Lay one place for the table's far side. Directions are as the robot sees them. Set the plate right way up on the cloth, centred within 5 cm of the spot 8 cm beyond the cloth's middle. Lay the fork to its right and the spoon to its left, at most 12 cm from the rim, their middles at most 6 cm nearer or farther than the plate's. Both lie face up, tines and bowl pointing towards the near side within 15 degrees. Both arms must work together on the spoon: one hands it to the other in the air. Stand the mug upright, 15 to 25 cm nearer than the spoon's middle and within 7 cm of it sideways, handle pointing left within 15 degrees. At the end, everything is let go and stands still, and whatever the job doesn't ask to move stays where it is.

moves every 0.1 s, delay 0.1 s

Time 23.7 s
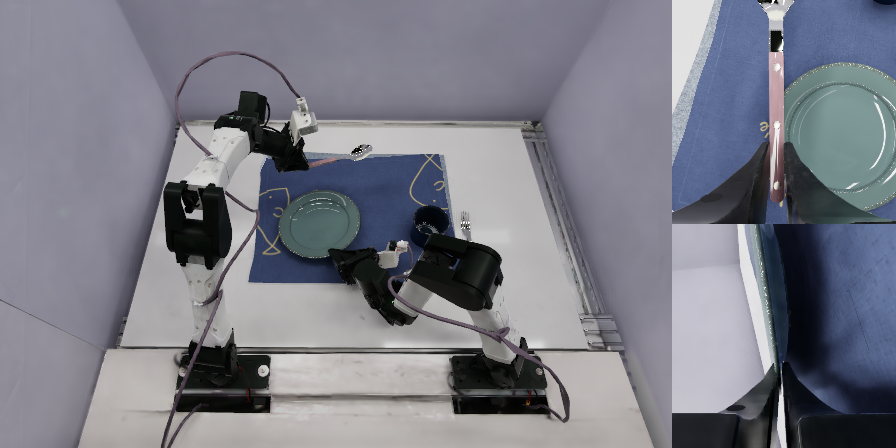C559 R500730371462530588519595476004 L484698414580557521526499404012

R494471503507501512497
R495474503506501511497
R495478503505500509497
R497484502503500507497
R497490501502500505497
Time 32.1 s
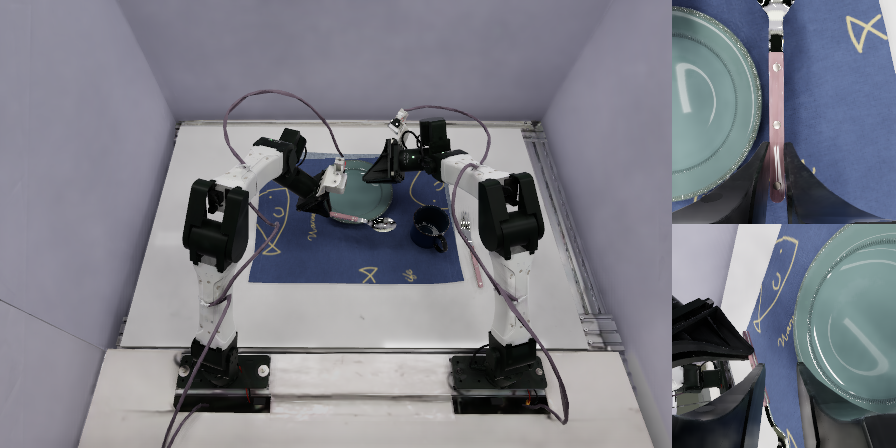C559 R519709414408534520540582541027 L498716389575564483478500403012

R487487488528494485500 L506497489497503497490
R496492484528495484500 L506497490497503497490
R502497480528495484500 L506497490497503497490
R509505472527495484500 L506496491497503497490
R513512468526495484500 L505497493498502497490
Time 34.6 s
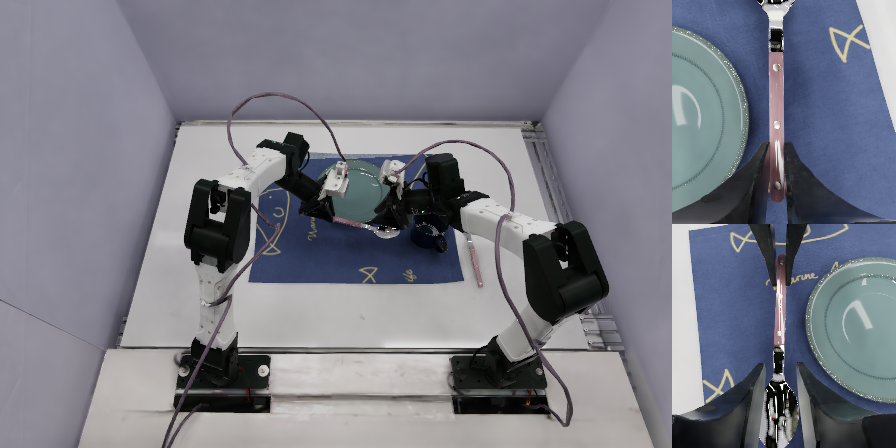C559 R524704381411541520523503597027 L500716386576561478474498404012

R508511499500505494500
R506507502500504495500
R504504502499503497500
R502503501
hold
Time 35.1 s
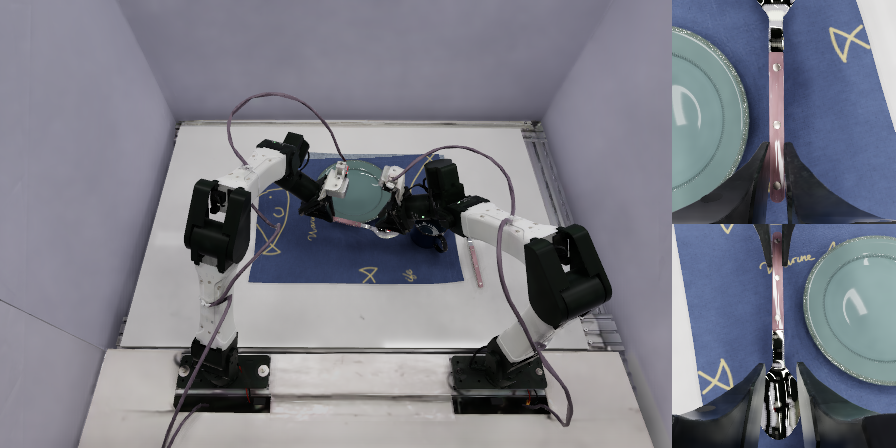C559 R526708380415547524527501596027 L500716386576561478474498404012

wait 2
R499498500
R498498500
R499498500
R498498500
R499498500
R499498500
R499498500
R499498500
R499498500
R499498500
R499498500
R499499500
R491506501500499501519
R485513502500499501519
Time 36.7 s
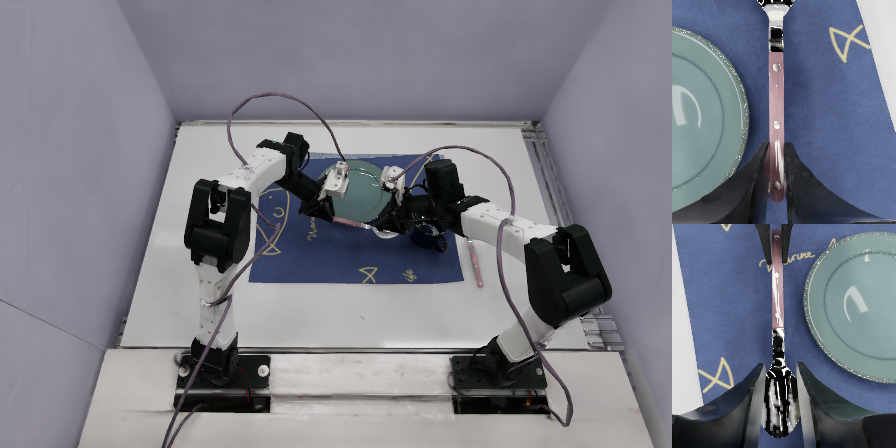C559 R526708380415547523528502596030 L500716386576561478474498404012

R485514503501499501514
R484519504
R487519506
R489517506
R490518507
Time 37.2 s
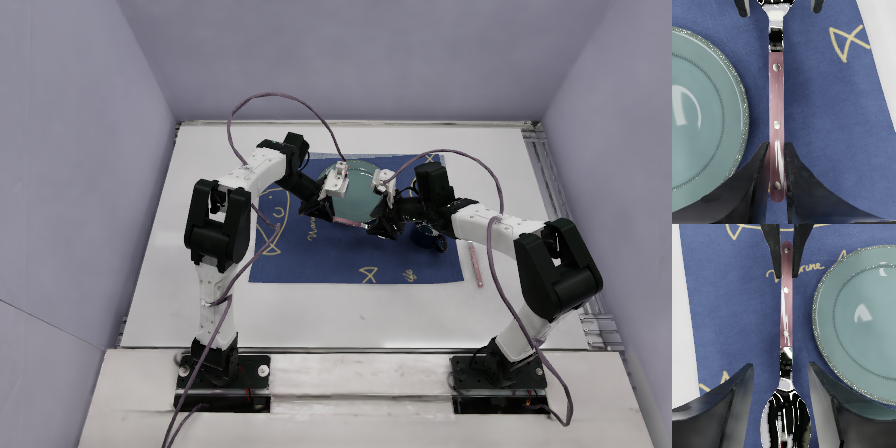C559 R520710379413545521524502597046 L500716386576561478474498404012

R492517508500503498500
R493517508500503498500
R493515509500503498500
R493512510501503499500
R493511511502504499500
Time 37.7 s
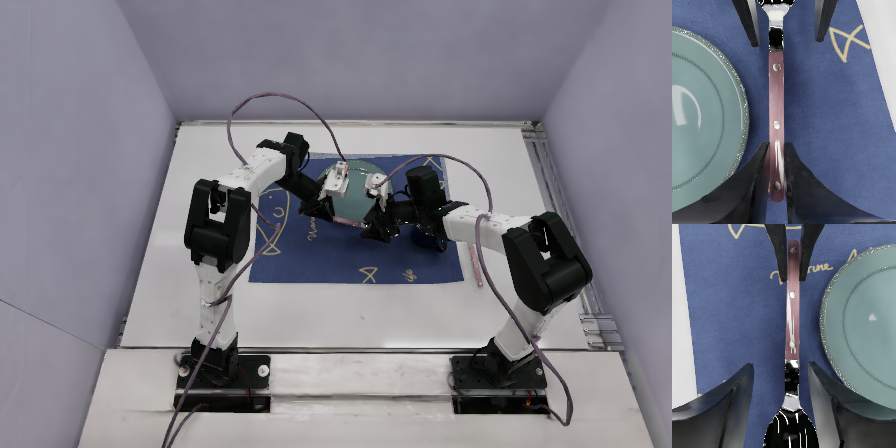C559 R517714379413546519523504597046 L500716386576561478474498404012

R493509511503504499500
R495508510503504499500
R497507509502503499500
R499507509502503498500
R500507509501503498500
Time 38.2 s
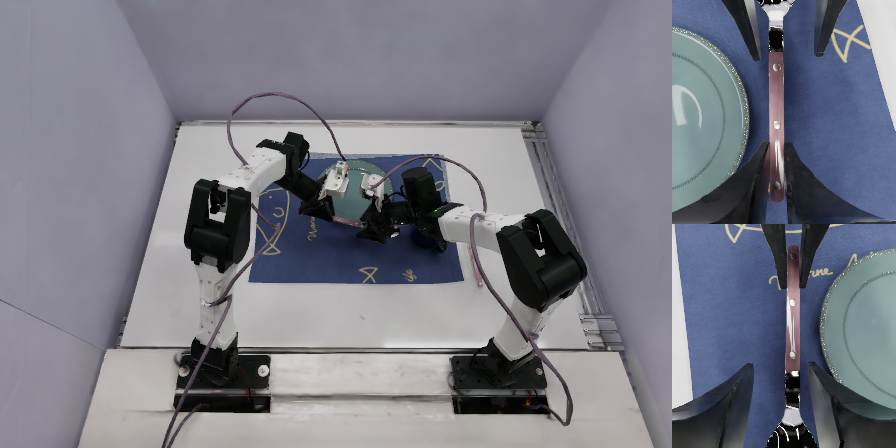C559 R515715380413545520524503597046 L500716386576561478474498403012

R500507508501503498500
R500507508501503498500
R501507506501503498500
R500504505
R500500503
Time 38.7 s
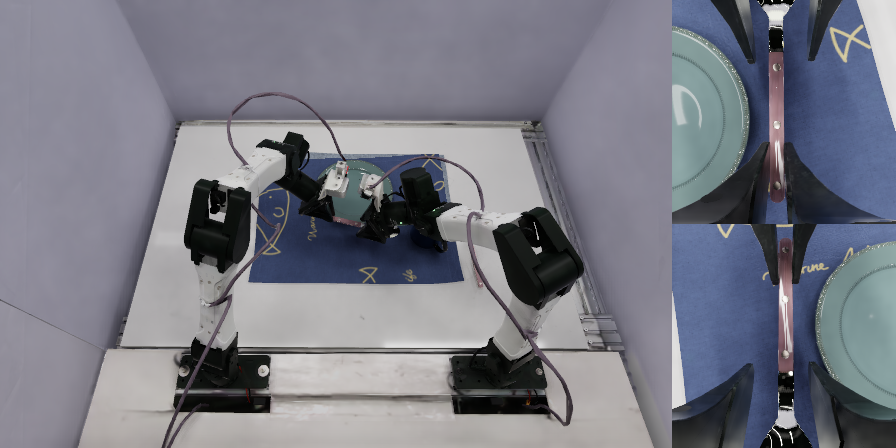C559 R515717381414547522526503597046 L500716386576562478474498403012

R499498502
hold
hold
hold
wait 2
R500500499500499500460
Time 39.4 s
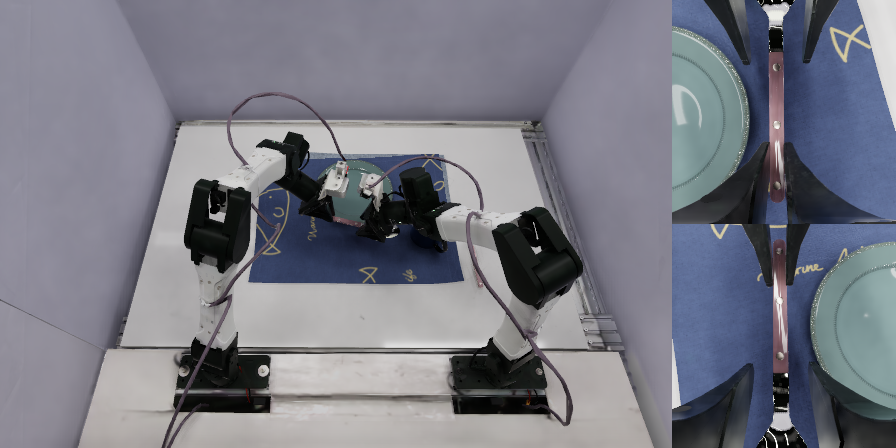C559 R515717382415546523527502596046 L500716386576562479474498403012

R500500499500499500460
R500500499500499500467
R500500499500499500490
R500500499500499500490
R500500499500499500490
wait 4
L500500500500500500539
L500500500500500500539
